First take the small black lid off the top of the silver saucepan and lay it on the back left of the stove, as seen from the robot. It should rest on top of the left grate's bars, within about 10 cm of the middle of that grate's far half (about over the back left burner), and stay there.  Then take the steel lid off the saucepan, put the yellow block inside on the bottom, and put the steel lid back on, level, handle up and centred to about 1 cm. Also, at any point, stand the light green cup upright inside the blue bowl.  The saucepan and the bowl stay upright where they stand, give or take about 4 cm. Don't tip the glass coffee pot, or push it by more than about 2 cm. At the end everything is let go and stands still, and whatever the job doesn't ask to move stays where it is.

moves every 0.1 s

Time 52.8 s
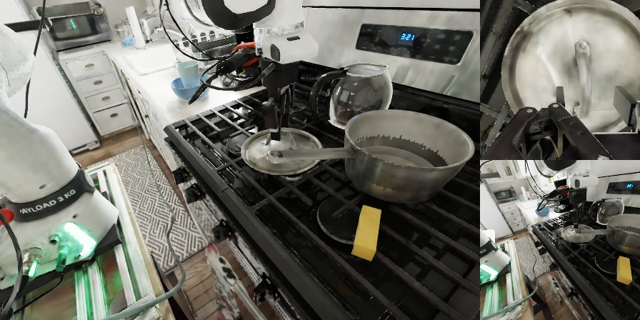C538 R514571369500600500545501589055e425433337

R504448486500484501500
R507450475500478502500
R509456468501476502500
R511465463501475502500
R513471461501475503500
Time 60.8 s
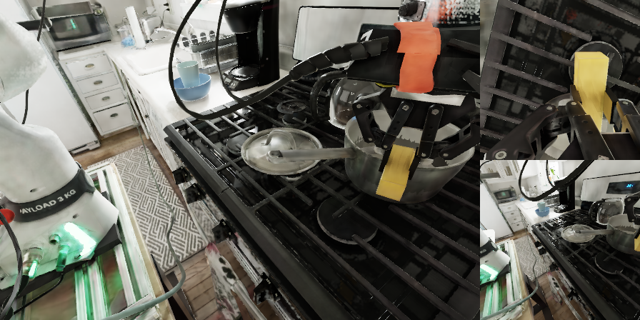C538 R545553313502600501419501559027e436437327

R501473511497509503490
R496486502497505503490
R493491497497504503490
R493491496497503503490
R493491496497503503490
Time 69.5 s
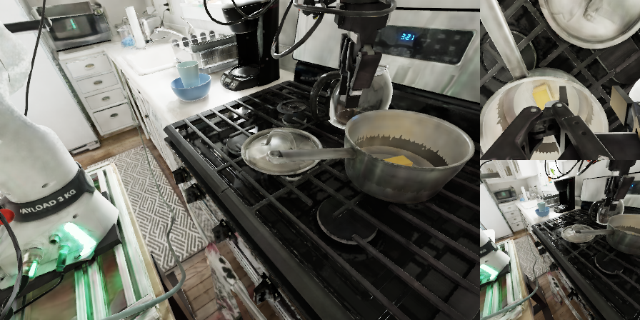C538 R541549356498600501515499599049e433436337

R456502515498512499500
R458507516498512499500
R459511516498512498500
R460514516498512498500
R461516516498512498500
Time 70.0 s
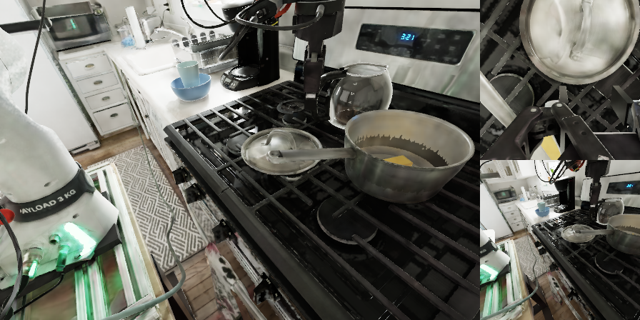C538 R526552363497600501530500596049e423432335

R473512510499508498500
R477512508499507498500
R481513506499507499500
R482514507499508499500
R488510506499506499500
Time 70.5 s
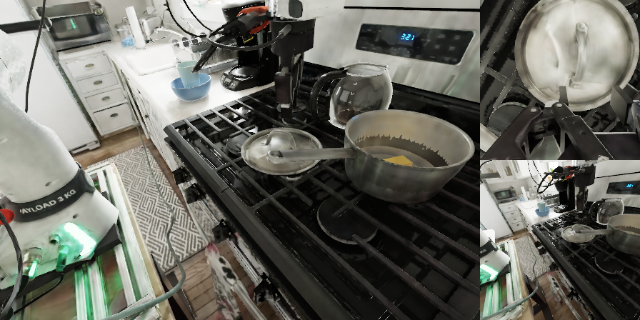C538 R517558367497600501538500592049e419431335

R491510505499505498500
R495510503499504498500
R496510502499504499500
R497510502498503499500
R498510502498503499500
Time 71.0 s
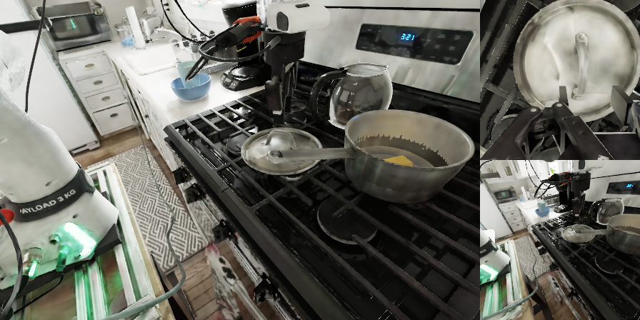C538 R514561368498600501543500590049e419431335

R499510503499503499500
R499511503499503499500
R500510503499503499500
R502508503
R503507503
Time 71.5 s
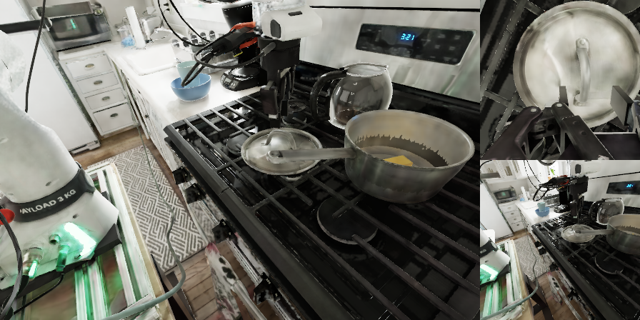C538 R513563368498600501545500589049e419431335

R504505502
R504505502
R504505502
R504505502
R504504501
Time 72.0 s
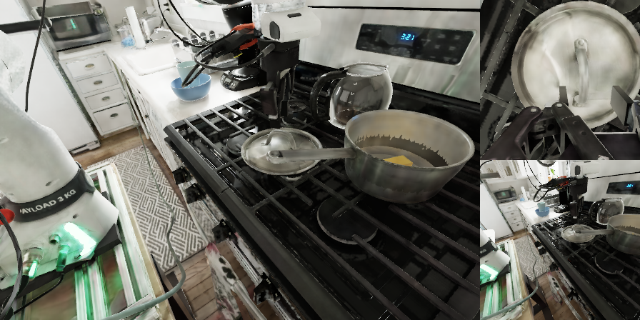C538 R513564369499600501546500589049e420431336

R504503500
R504501499
R504499499
R504498499
R503498500
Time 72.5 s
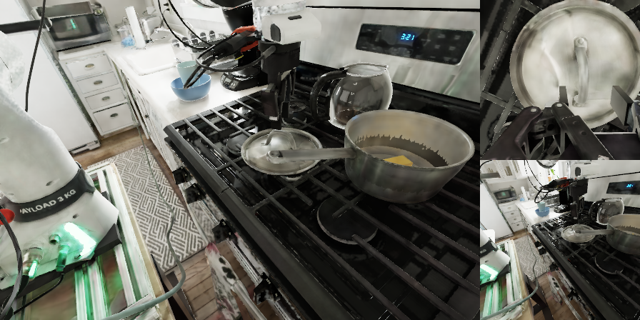C538 R514565369499600500546500589049e421432336

hold
hold
hold
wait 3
R499511499
R498523499
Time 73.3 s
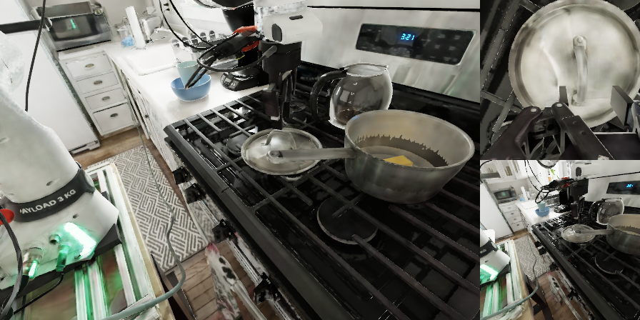C538 R514566369499600500546501589049e422432337

R499528499
R500530500499500499500
R500524500
R499518500
R499510500
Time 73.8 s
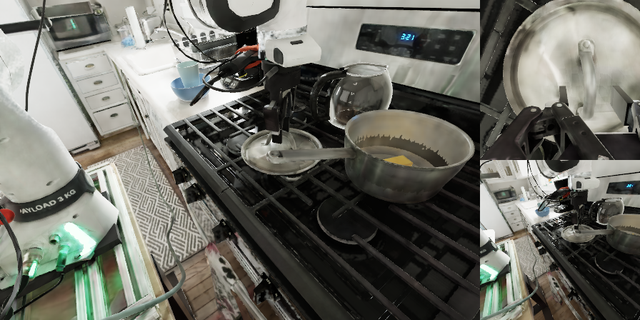C538 R514574368498600498546503589049e427434339

R499504500
R499501500501501498460
R499500500501501498460
R499500500501501498460
R499500500501500498462
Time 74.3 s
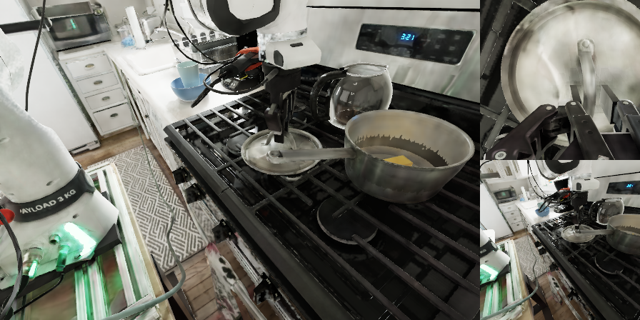C538 R514575368498600498546502589023e428434339

R498501500501500499472
R497501499501500499481
R497500499501500499487
R497500499501500500487
R497500499500500500487
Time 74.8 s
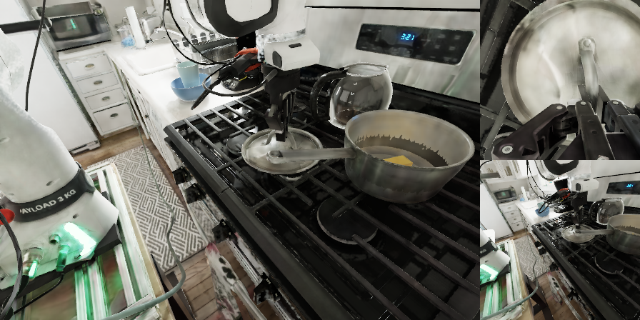C538 R514575369500600499546501589012e428434339

R497500499
R497500499
R498500499
hold
R499487500
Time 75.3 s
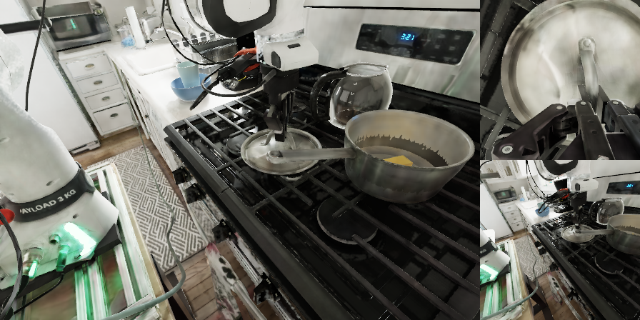C538 R514575368500600499546501589012e427434339

R499473500
R500452499
R503433499
R512420496
R520414492
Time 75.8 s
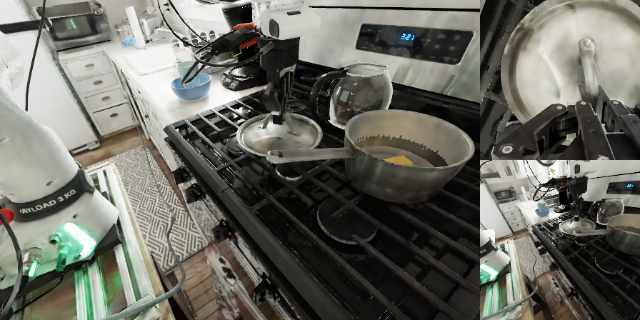C538 R513560368499600500547501588012e419431335

R528421486
R534430481
R528453485
R521472490
R513486496
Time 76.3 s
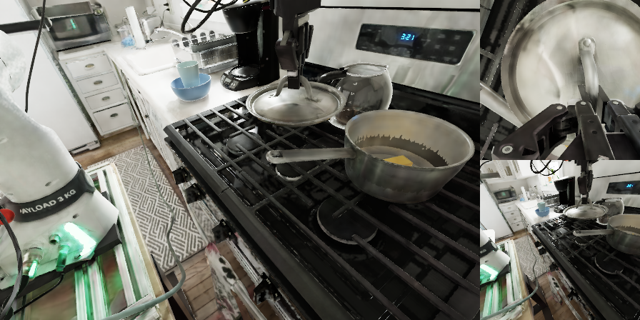C538 R520542364500600500548500588012e412430332

R509492499499498501490
R509494500
R508495500
R506497500
R503499500
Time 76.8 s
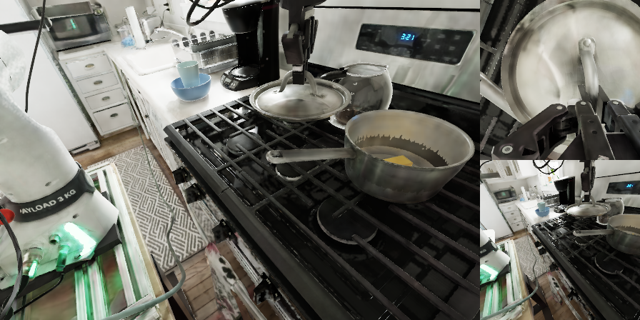C538 R522540363499600499547501588012e414430332

hold
hold
hold
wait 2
R510499494
R521499487
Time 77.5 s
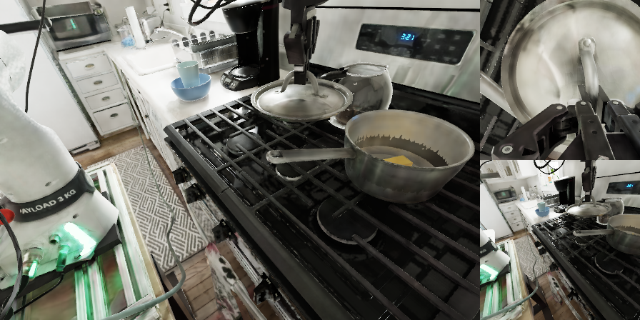C538 R523540363499600499547501588012e415430332

R532499481
R540500478
R543502478
R544503480
R544503482
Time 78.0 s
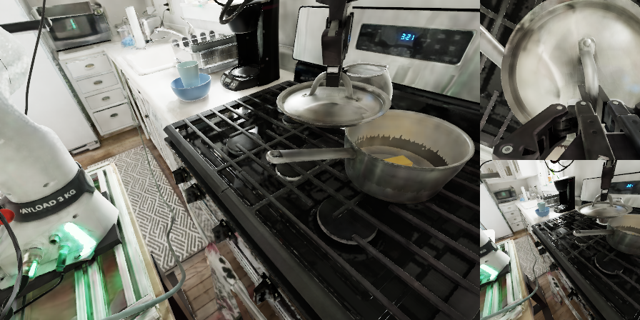C538 R536539353501600498547501588012e423432334

R544503483
R544503484
R545502485
R545503485
R546503485
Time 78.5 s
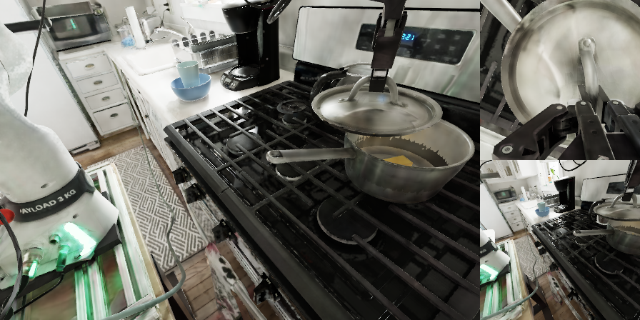C538 R551540345500600497546502589012e435437336

R543509486
R539513488
R531514493
R523517498
R516517502
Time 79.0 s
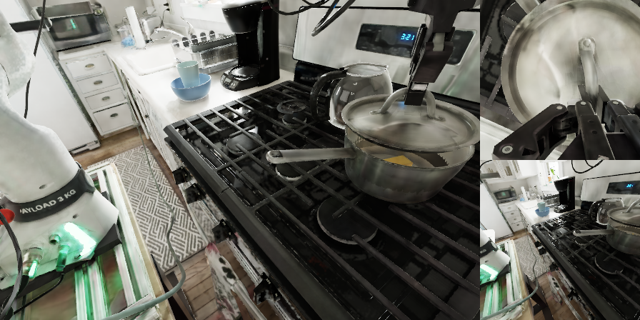C538 R562544339499600497546503589012e446442336

R512516504
R509513504
R508511504
R508510504
R508509505
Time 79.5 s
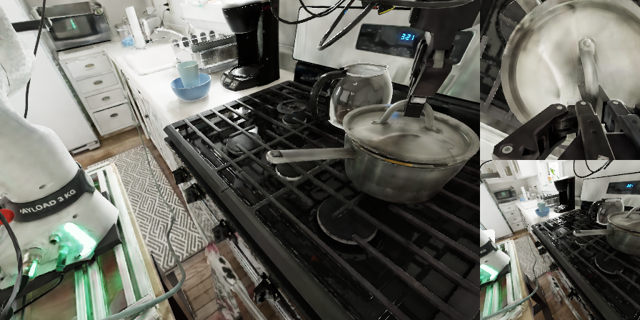C538 R563549338497600497546504589012e449444337

R508509505502500498490
R507510505502500498490
R507509505502500498490
R507507505502501498490
R507505506503501497490
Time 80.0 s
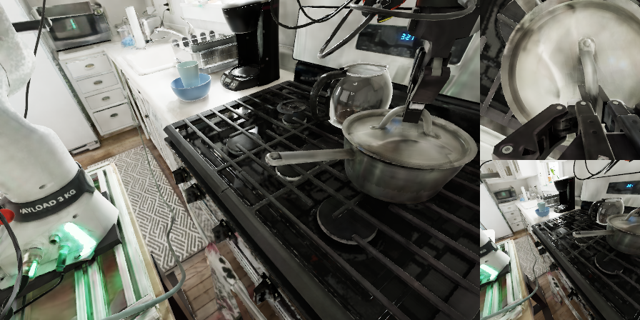C538 R563551338497600497546504589012e450445337

R507504506503501497490
R507504505502501497490
R506504505502501498490
R506504505502501498490
R505504504
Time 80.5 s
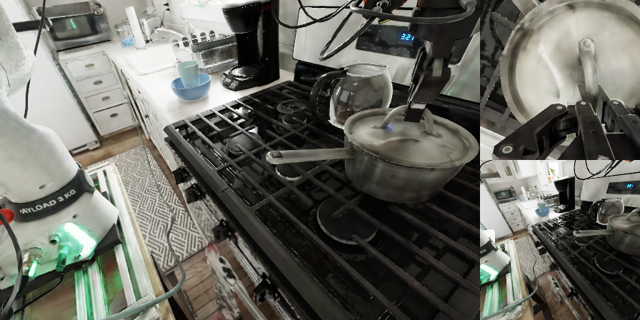C538 R564551339498600498547502588012e450445337

R503503503
R502503502
R501502501
hold
hold
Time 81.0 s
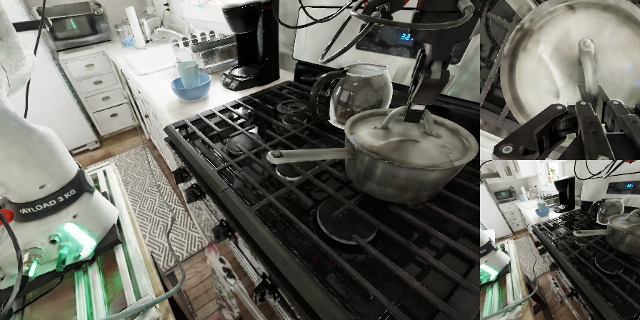C538 R564552340499600499547501588012e451445337

hold
R501500500500499500537
R501499500500500500537
R500499500500500500537
R498499500500500500528
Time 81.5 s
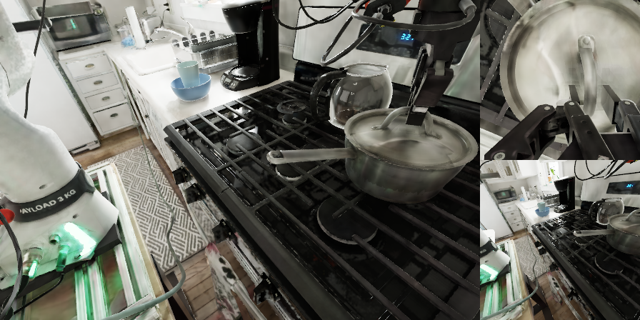C538 R565552340500600499546501589035e451446337

R498499500500500500519
R498499500500500501510
R497489500
R497478500
R497462500
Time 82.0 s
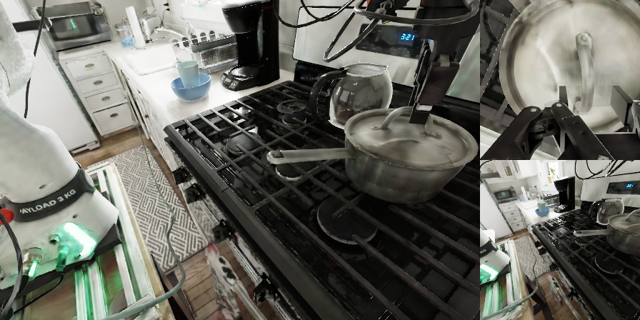C538 R566550340500600499546501589050e450445337

R495449500
R493443499
R492442499
R491459498
R491477497
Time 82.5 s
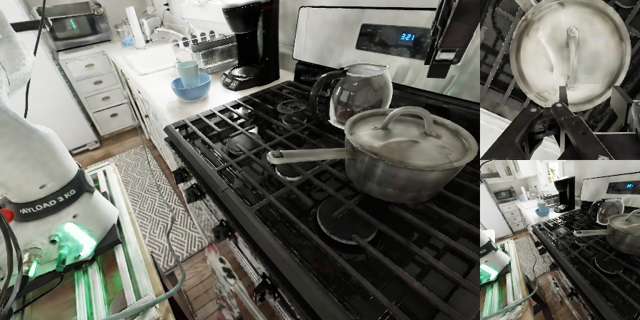C538 R567532341501600501546499589050e447443336

R492491497
R492498496
R493499496
R493499496
R494498496
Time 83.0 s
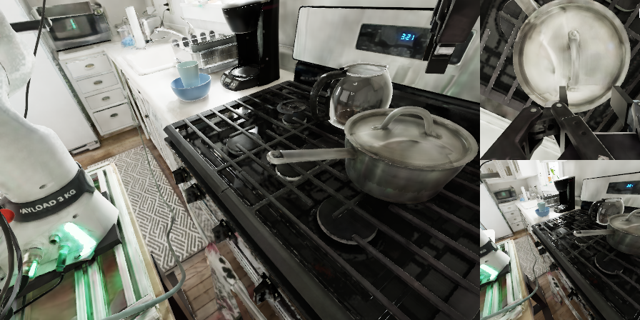C538 R565531340499600500546500589050e446442336

R496498497
R498497498
R498497499
R499497500
hold
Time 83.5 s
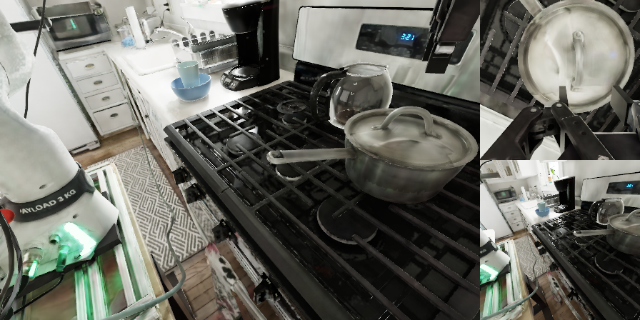C538 R565531340499600499546502589050e446442336

hold
hold
hold
hold
hold
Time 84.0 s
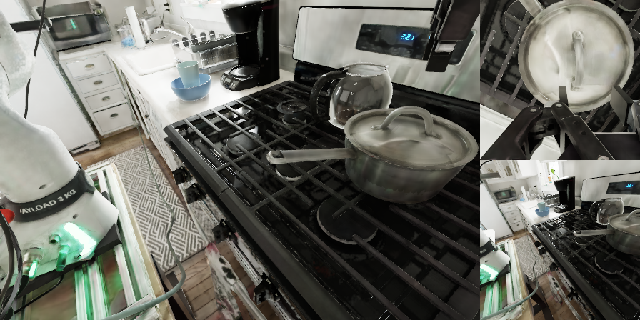C538 R565530340499600499547501588050e446442336

hold
hold
hold
hold
hold
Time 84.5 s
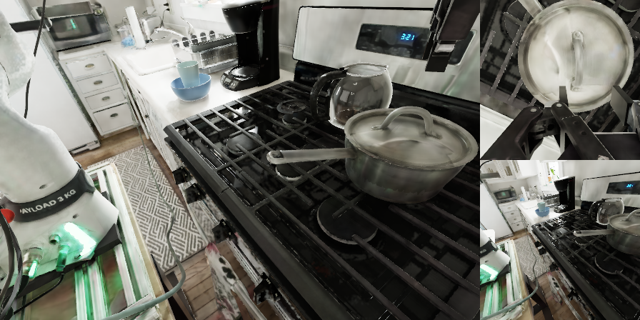C538 R565530340499600499547501589050e446442336

hold
hold
hold
hold
hold
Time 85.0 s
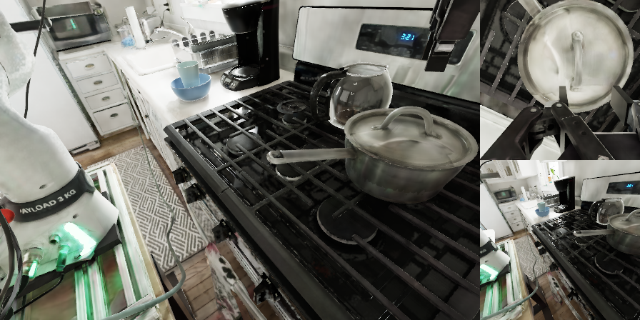C538 R565530340499600499546501589050e446442336

done
